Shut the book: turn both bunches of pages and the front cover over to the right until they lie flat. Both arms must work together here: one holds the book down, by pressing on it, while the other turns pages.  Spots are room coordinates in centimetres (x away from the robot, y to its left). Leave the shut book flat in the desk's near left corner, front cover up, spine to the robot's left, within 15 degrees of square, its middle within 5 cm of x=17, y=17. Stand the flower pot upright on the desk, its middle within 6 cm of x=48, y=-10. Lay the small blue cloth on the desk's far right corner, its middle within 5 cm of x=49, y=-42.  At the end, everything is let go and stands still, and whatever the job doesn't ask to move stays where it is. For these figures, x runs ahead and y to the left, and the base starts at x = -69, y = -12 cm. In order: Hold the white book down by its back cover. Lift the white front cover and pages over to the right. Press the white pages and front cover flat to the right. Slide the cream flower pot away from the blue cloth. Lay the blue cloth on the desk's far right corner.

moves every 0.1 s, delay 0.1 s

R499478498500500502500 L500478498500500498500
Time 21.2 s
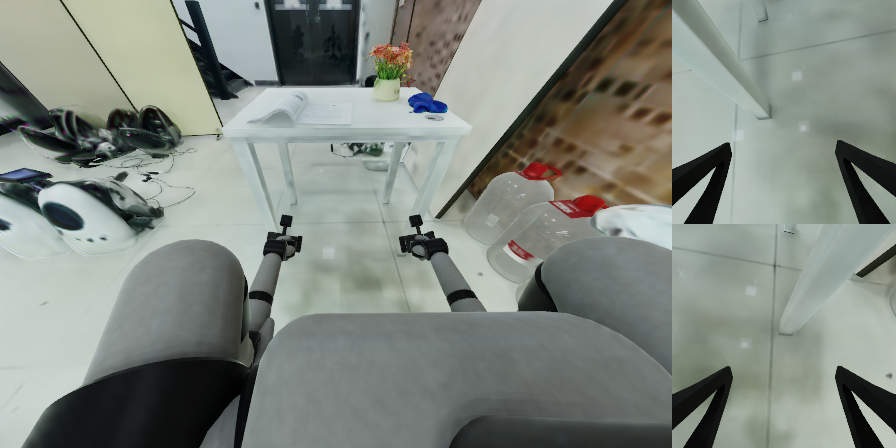C546 R583662381512570571598478505089e576604265 L445661380489569572598519497089e454604264

R498455496500501503500 L499457494500499497500
R500442497501501504500 L497444495501499497500
R503445496501501504500 L494448492500499498500
R502448494500501504500 L496451490499499498500
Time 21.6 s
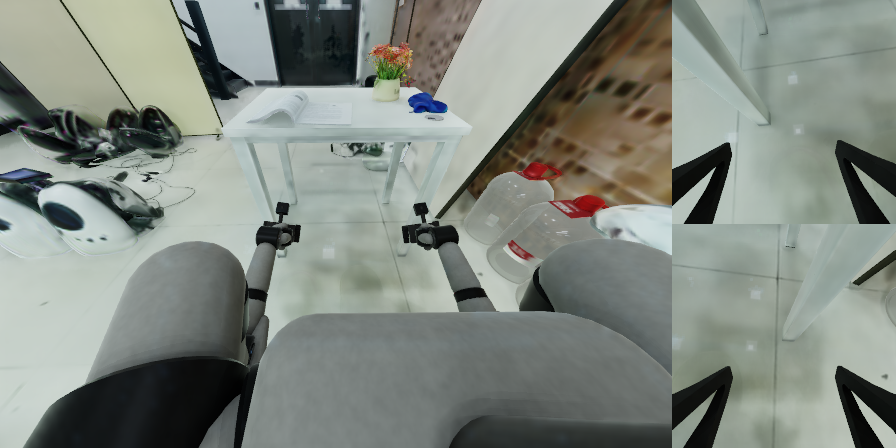C546 R582640380509569572599484504089e578604264 L446640379492568573599514498089e452604263

R499449493500501504500 L497450490499499497500
R499447494500500504500 L498449492499499497500
R499445495500500504500 L497447493500499497500
R499441498501501504500 L498444496501499497500
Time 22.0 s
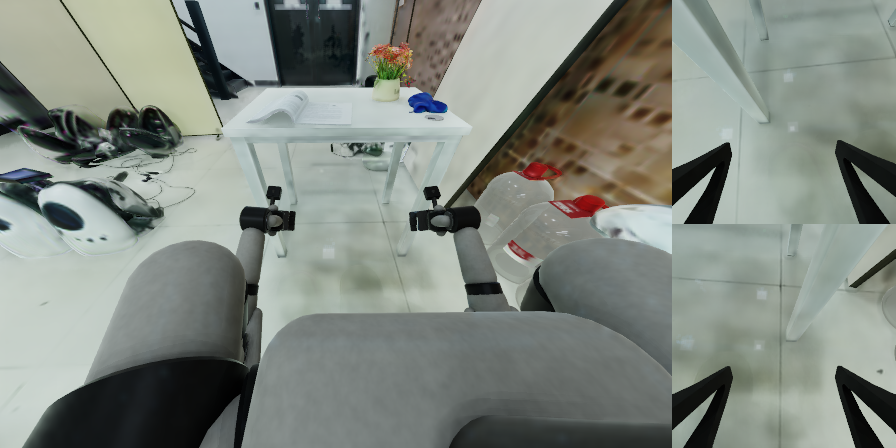C546 R581621376505570571599489503089e579602266 L446620375494570571600509499089e450602265

R498441498502501504500 L499445495501499496500
R496442497501500505500 L501445495500500496500
R497442497501500505500 L499444494500499497500
R498441498504499504500 L500443495501499497500
